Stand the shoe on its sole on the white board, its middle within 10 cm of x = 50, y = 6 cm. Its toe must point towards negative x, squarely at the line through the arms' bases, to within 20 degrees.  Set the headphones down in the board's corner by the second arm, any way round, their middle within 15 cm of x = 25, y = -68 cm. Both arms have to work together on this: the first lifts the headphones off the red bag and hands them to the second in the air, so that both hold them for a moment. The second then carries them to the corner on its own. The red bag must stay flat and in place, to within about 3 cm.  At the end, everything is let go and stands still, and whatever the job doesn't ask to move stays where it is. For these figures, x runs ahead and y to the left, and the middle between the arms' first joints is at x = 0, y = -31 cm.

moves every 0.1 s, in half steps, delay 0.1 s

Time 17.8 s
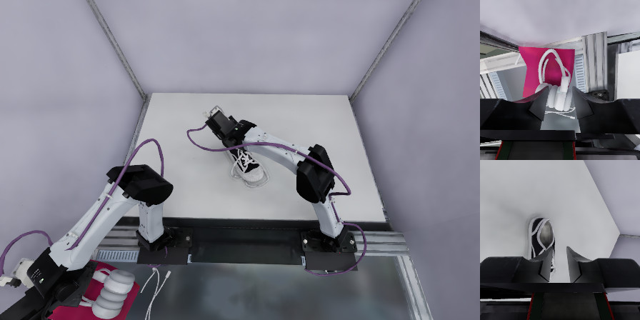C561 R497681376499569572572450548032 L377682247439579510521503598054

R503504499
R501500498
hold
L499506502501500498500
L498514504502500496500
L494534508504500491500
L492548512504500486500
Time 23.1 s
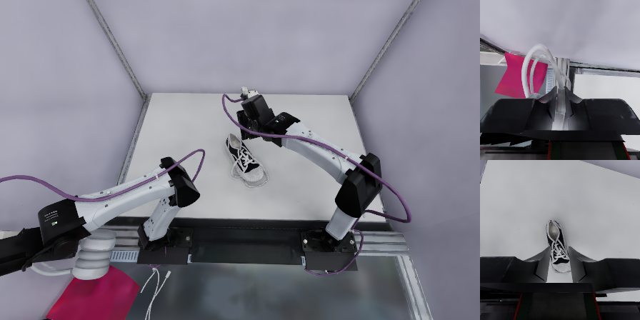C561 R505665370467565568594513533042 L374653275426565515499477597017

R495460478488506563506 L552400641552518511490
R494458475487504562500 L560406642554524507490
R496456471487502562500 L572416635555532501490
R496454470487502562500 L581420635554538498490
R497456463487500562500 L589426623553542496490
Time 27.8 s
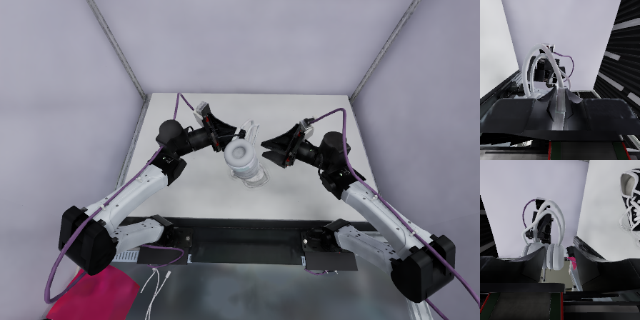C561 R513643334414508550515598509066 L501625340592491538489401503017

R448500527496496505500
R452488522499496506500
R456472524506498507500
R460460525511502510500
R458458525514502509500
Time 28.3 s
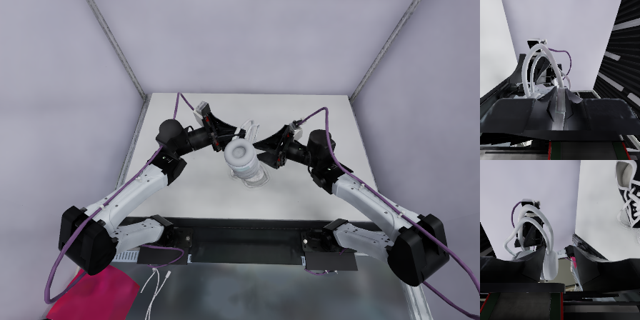C561 R507649337413514547517599501066 L501624340592491538489401504017

R460466524512502508496
R468468522512502508500
R470464521512502508500
R472464518512502508500
R473464516512502508500
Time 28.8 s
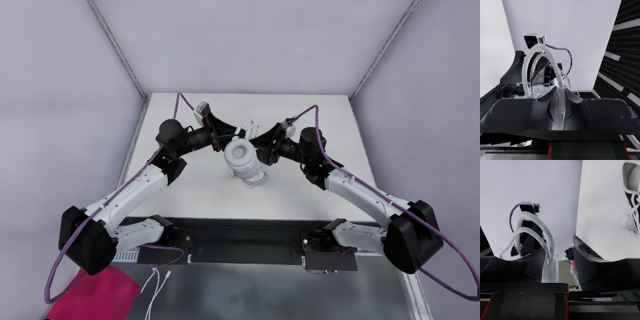C561 R502650340413514547516599502062 L501624340592492538489401504017

R474464514512502508500
R473466516512502508500
R476464513512500508500
R482464511512500508460
R487462509510500507460
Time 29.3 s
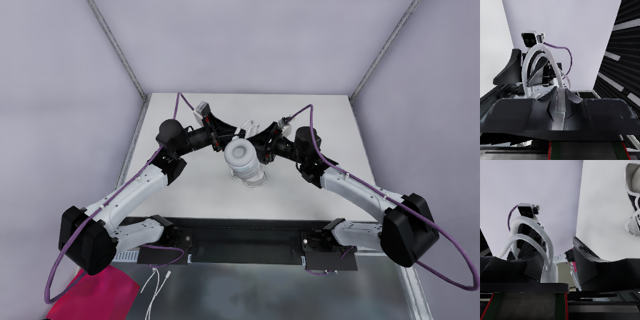C561 R499650342413513547516599502051 L501625340592492538490401504017

R488464508510502507460
R490482507505502503476 L500490496
R491486505504502502481 L500490496506500496490
R493488506504500500484 L499490497
R492492503507500499484 L496492498
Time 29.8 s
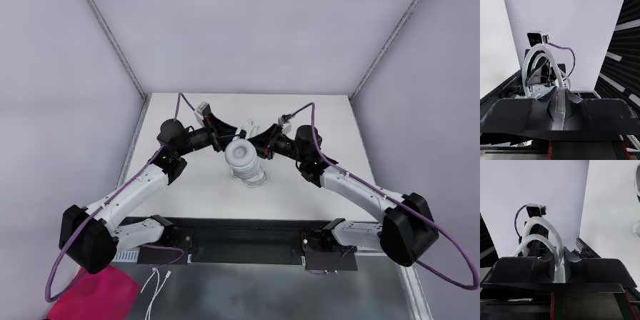C561 R498647342413509548512599504017 L501625341592492538490401503017

R493496501505500498485 L499496497
R494500499
R495500497
R495500497
R496502498 L502502496
R496502498 L502502496
R496502498 L502502496
R496502498 L502502496
R496502498 L502502496
R498500499 L501500498498502499530
R500498500500500500490 L500498500498500499530
L500500500500500500527
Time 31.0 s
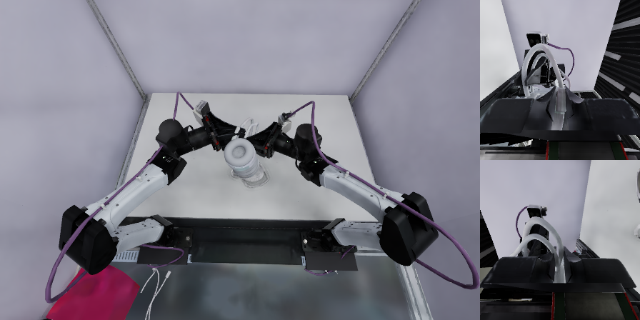C561 R498646343413509549513599506016 L501624341592490539489401502031

R504488500496500505490 L499506502
R520484505498504504490 L499510502
R533486509499508502490 L497510501
R567498527501516489490 L490510498
R596508540503522479490 L483510494
R633530566502534461490 L469512490
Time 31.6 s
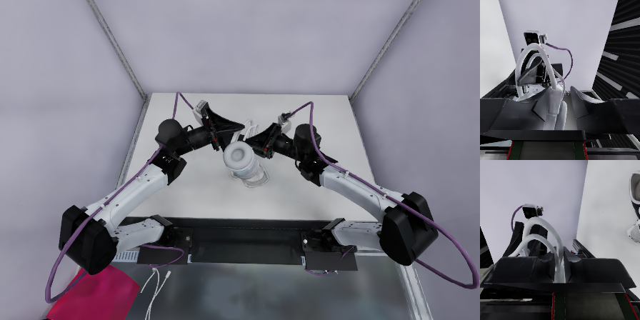C561 R502647345415511552518598509016 L501623341592490539488401503047

R651556579501540450490 L457512484500500504500
R663588582494542438490 L447516491497496505500
R672612582485544432490 L450524494494496508500
R669600563484536431490 L468556522483492518500
R664580550485528432490 L479586554469484528500
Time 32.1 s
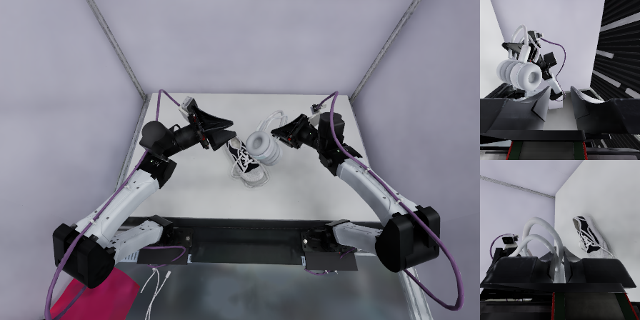C561 R529658361438534571550587502016 L492616339589484542484401496047

R666574526482520434490 L496604584459476536500
R670576513478518434490 L506600602461470541500
R672580491472512436490 L511602613465464548495
R671582478467508438490 L516614613465462552495
R669580459461502442490 L515630602466464559500
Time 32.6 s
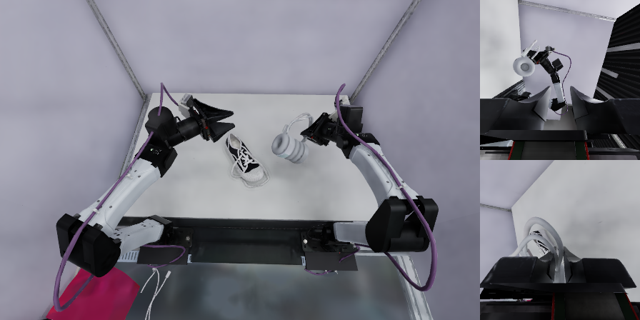C561 R565673367473565571583553483016 L493624356581505558497401513042

R666578447457500445490 L515638591467466562500
R657578427452494451490 L508644579471470568500
R650582413448490456490 L501648569472472571500
R633592403446488464490 L496650556474476574500
R620600397448486469490 L491652544474480576500
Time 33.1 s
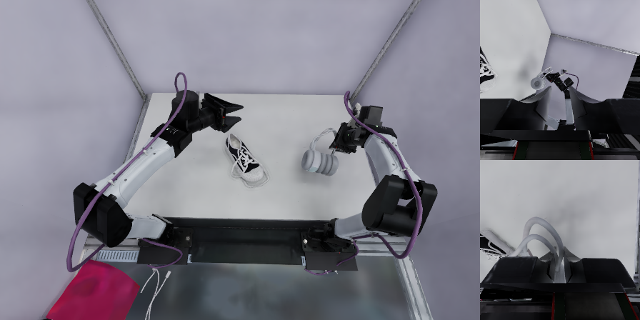C561 R597688358498587550595517474016 L498639373564535569520406528042

R591606403455486479490 L485650533476484579500
R567614408460488486490 L480650524476486579500
R534612421469492495490 L474648514477490582500
R517598440478496499490 L468646507477492582500
R506564463490498502490 L462644500478496585495
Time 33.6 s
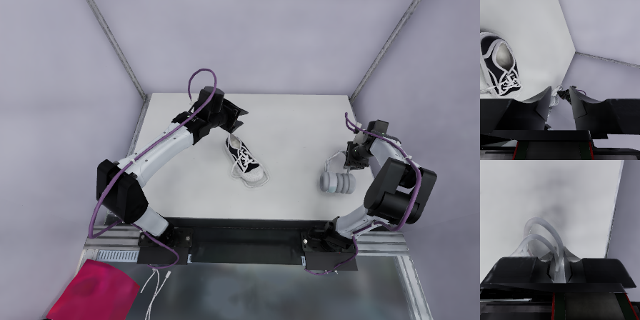C561 R611703346506595531598500480016 L500655380543556570544419539042

R502542477 L459642494478498585495
R498526481498504504490 L455638488480500581495
R496522476497506505490 L452632484481502579500
R492520470494508508525 L449618481482504571500
R492520470494508508525 L451604482484504563500
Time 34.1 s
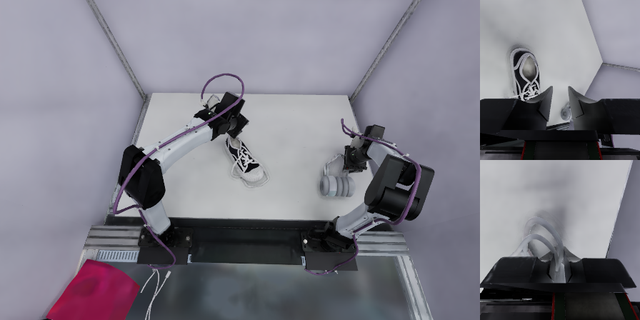C561 R612708346507595531599498483016 L499673382518571568566440545036

R491512467494508508523 L452586480485506552500
R490502464494508508500 L456572480486506544500
R488470459494506508500 L461558480485506537500
R487436457495506506500 L464550479486506531500
R488398455495506506500 L466548478487506529500
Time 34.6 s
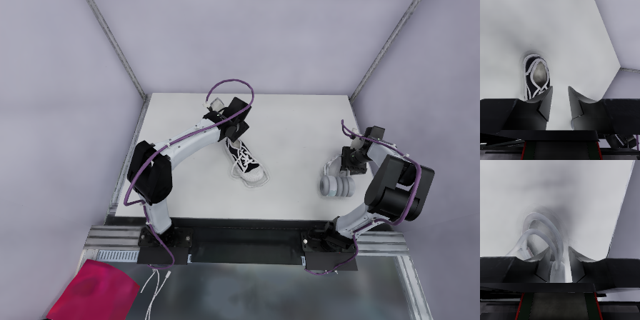C561 R612707343506595529598499483040 L496680382507574567574451546036

R489368462497506505500 L467548476485508528500
R493378468497506505500 L469548477485508528500
R487408461495504506500 L469548477485508528500
R483454455490504508500 L471544478486506525500
R484482458489504510500 L478534481489504519500
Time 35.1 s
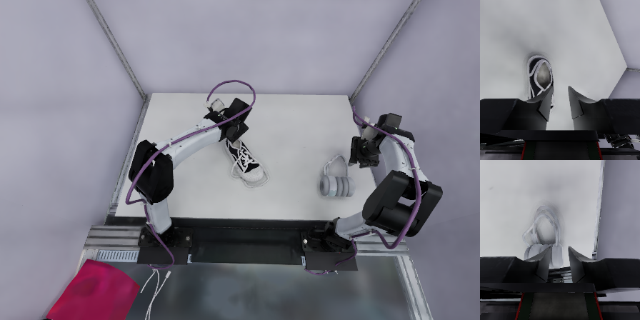C561 R612688342508594533598498482040 L495682381504575566577456546036

R488488468491504509500 L484520486492502512500
R492488479495504506500 L490512489495502506500
R494486484497504505500 L496508494
R495486487500504504500 L499504497
R496488489500504504500
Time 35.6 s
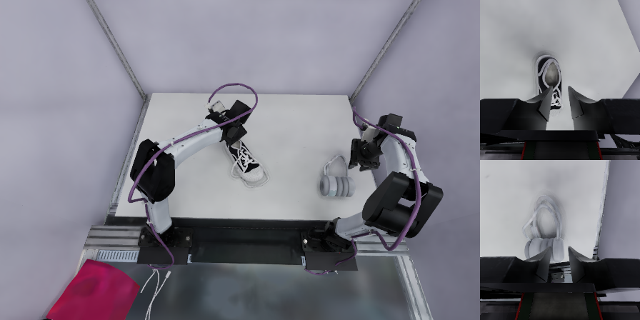C561 R611687339506596528598499482040 L492685379499578562581464546036

R496490494
R495492497
R496496500
hold
hold
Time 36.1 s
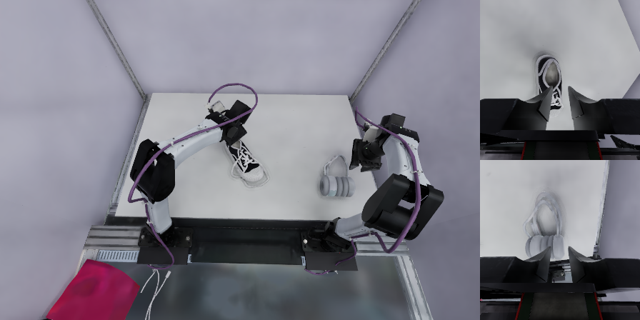C561 R611686337505596528598500481040 L492685379499578562581464546036

hold
hold
hold
hold
hold
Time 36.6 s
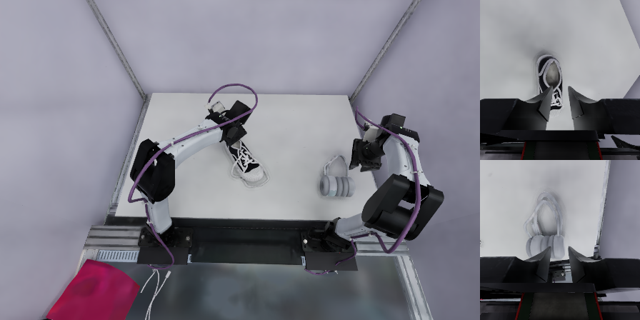C561 R610686338505596528598501481040 L492686379499578562581464546036

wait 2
L503504503
L506508507
L504508506
L506512507501502498500
L506516507
L504516506
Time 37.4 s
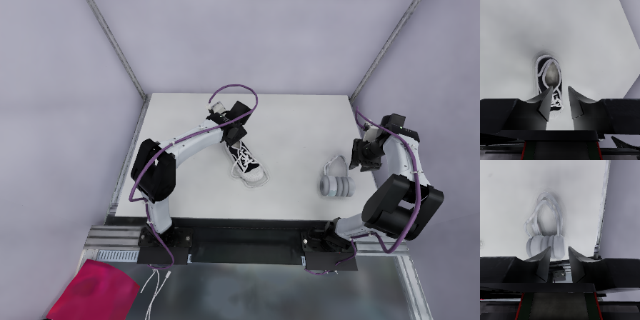C561 R610686338505596528598501481040 L492687379500578563581464546036

L505518509
L505518509498504499500
L505516509
L505518509
L505518509
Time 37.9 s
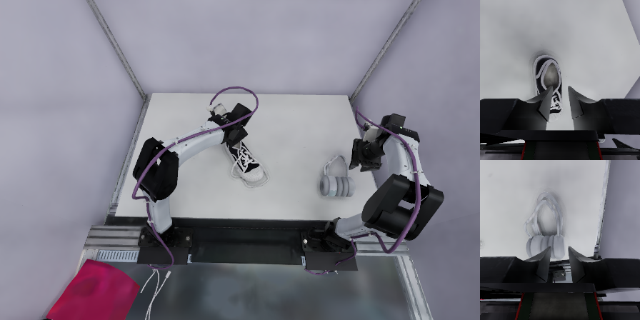C561 R610686338505596528598501481040 L493690380500578563581463545036

L503518508
L500518509
L498518510
L497516512
L496518514
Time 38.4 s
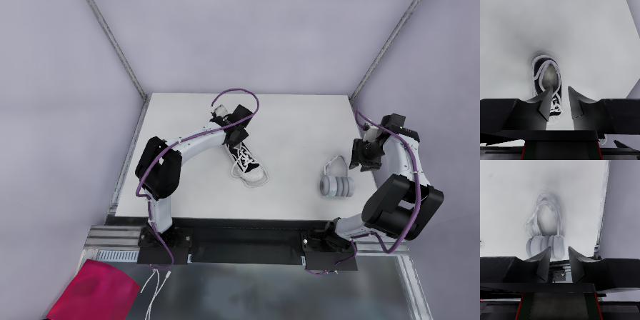C561 R610686338505596528598501481040 L494692381501578562581463545036

L493518515
L493518515
L494518513
L494518513
L494516513
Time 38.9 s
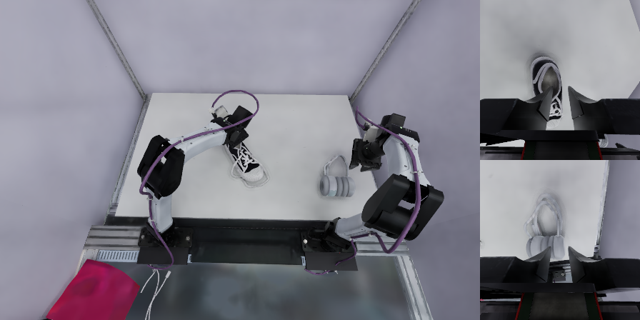C561 R610686338505596528598501481040 L494695382501578562581463545036

L493518515
L492518516
L493516515
L493518510
L494520508
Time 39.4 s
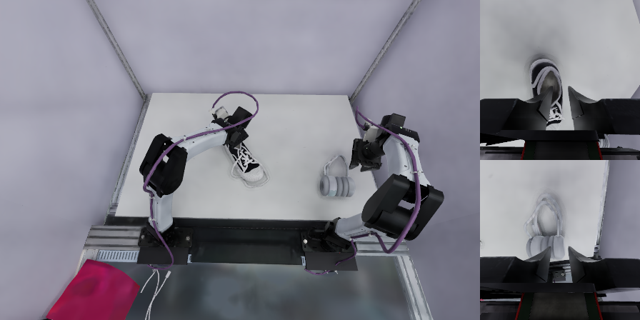C561 R610686338505596528598501481040 L494698384501578562581463545036

L495520506
L494520508
L494520508
L495518506
L495520506
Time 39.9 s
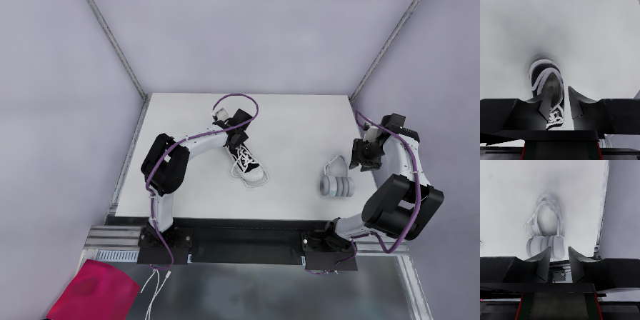C561 R610686338505596528598501481040 L494701384501578563581463545036

L493522506
L492524503
L490528502
L489534499496504505500
L487534499496504505500
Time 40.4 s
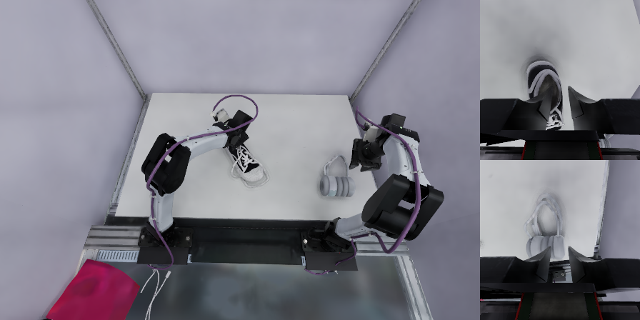C561 R610686338505596528598501481040 L495702385503576564580460544036

L500500500500500500500
L500500500500500500500
hold
L496502498
L496502500499500502465
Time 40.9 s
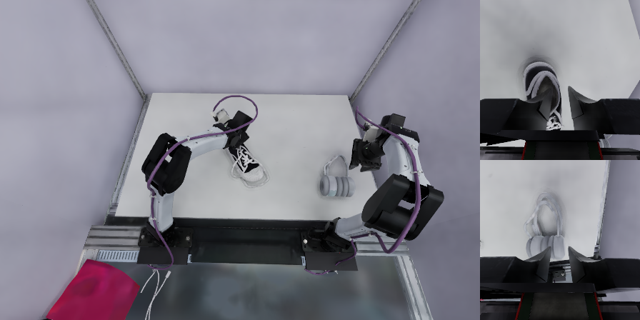C561 R610686338505596528598501481040 L496702386504575566580458543036

L496500500499500502465
L496502500499500502479
L494500499499500502493
L494500499499500502493
L496500500499500502493
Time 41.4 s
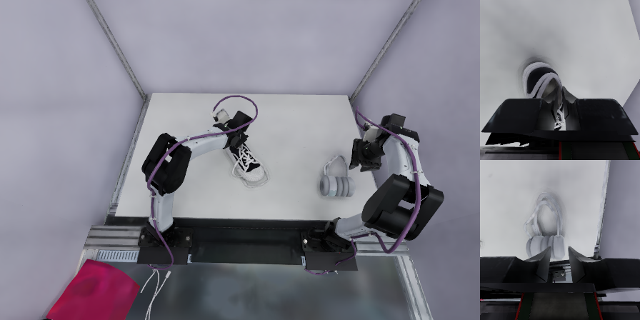C561 R610686338505596528598501481040 L496702386504575566580458543009

L494492499
L493484501499504502493
L468466512499512502493
L444448520499520502493
L400436540499534502493
L364422556504540502493
L350418567506546496493
L357416570510550493493
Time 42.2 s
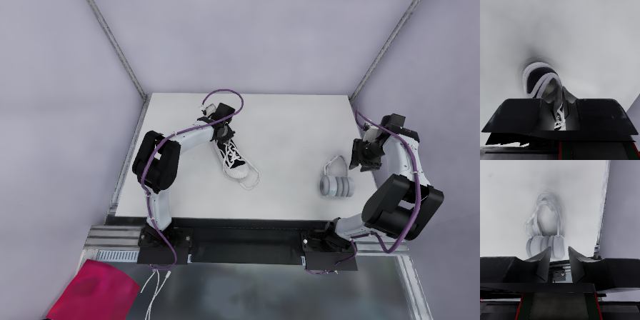C561 R610686338505596528598501481040 L479701391507580560585464539009

L371424568513556491493
L379426572514558489493
L383430582518560489493
L380448588516560490493
L384478574512558492493
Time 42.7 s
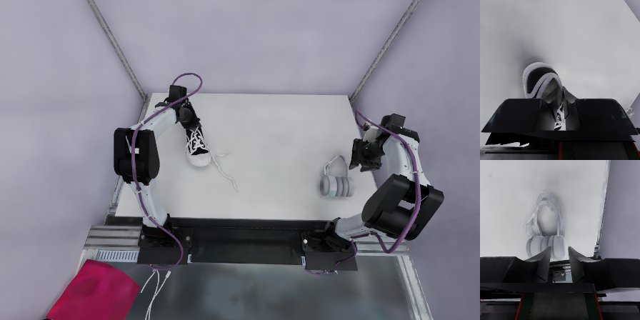C561 R610686338505596528598501481040 L445696405520580557590462521009

L390494561508554493493
L423502542508546493493
L451500530509538491493
L488494516511528490493
L509486513511522490493
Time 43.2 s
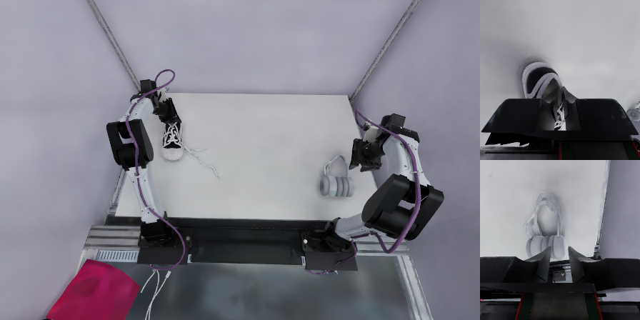C561 R610686338505596528598501481040 L422703415532580551592461503009

L515490509510514493493
L514492509508512493493
L513492510507510494493
L511492510507508494493
L511492510507508494525
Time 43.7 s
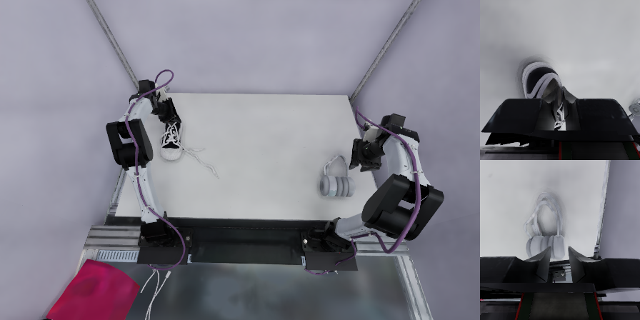C561 R610686338505596528598501481040 L423703415535579551591460499009

L508492510507508494525
L509492509507508494522
L509492509507506494500
L508490510506504496500
L505490509505502498500
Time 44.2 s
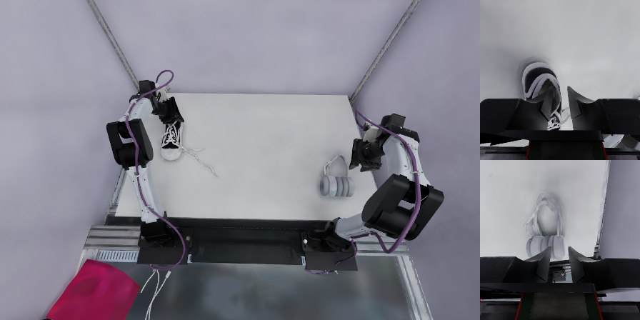C561 R610686338505596528598501481040 L424703415538577551591458496033

L502494505
L497490501
L495484497
L490468489
L487452481
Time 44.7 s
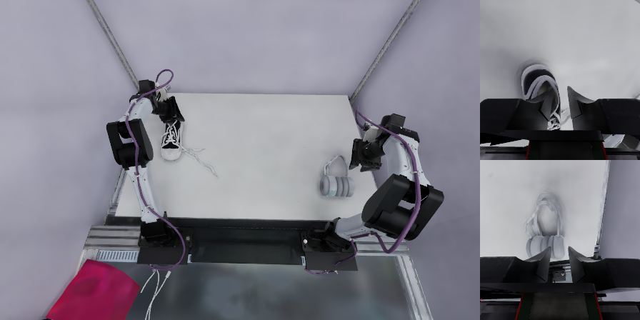C561 R610686338505596528598501481040 L424702416540576552590457494033

L485424471
L482396463
L482368454504498502506
L484348449508498502506
L491366447506498501506
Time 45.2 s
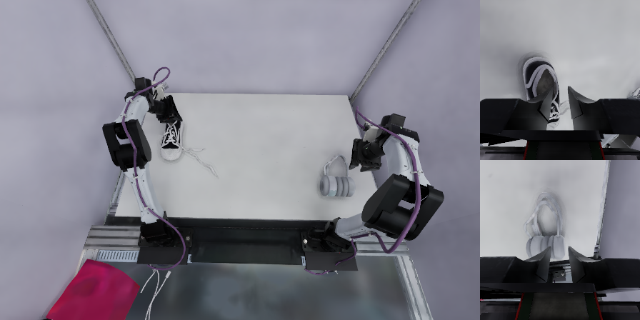C561 R610686338505596528598501481040 L423696412540577550590457495036

L495392449
L496432461
L496460471
L494472480
L492470483
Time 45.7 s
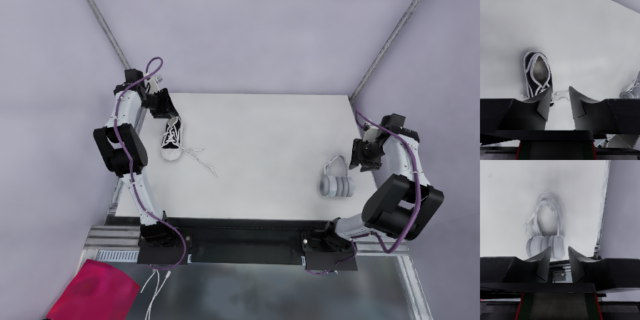C561 R610686338505596528598501481040 L423683407540576551590457493040

L492470485
L493470486
L494468489
L496470494
L497478497
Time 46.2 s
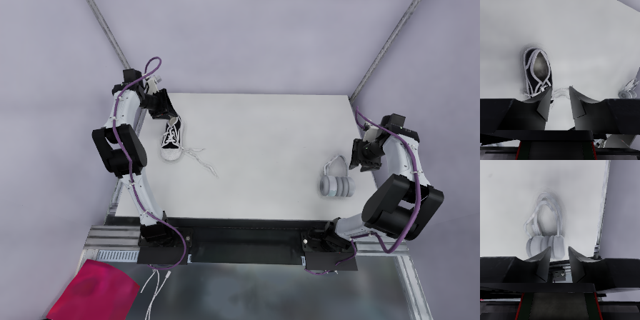C561 R610686338505596528598501481040 L422682405540576551590456494040

L497492501
L497504501
L499510502
L499508502
L499508502
L499508502
L499508502
L499508502
L499508502
L499508502
L499508502
L499508502
L499508502
L499508502
L499508502
L499506502
L499506502
L499506502
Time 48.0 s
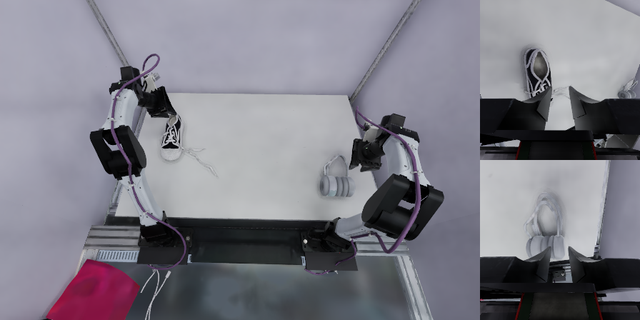C561 R610686338505596528598501481040 L422679405540576552590457494040

hold
hold
hold
hold
hold
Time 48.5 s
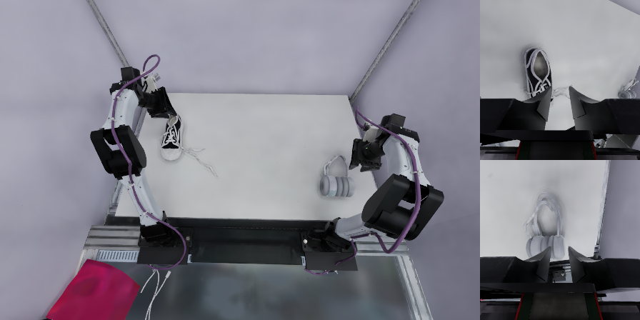C561 R610686338505596528598501481040 L422680405540576552590457494040

hold
hold
hold
hold
hold
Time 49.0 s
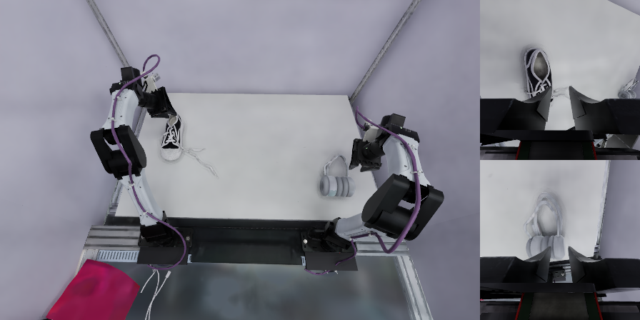C561 R610686338505596528598501481040 L422680405540576552590457494040

done
